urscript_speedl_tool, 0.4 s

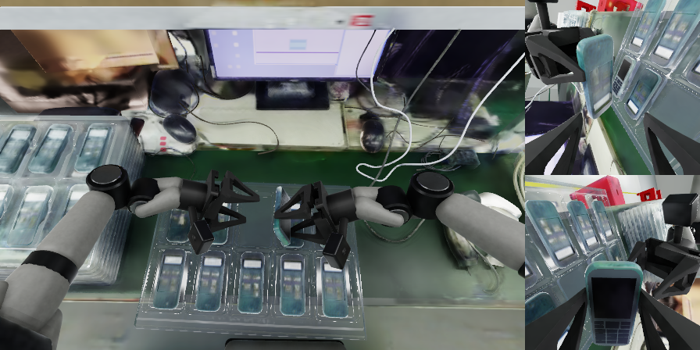R 41 547 196, -89 45 -10, -46 -82 35, 53. L -36 551 228, 90 43 -4, -42 85 -33, 65. Camera 700, -1 88 48, 100 1 0

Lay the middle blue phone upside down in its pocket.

speedl(in_tool([-0.036, 0.000, 0.059, 0.70, -0.22, -0.14]), a=5) # right
rq_move(136) # right
speedl(in_tool([-0.050, 0.066, -0.103, -0.69, -0.16, 0.25]), a=5) # left
rq_move(67) # left
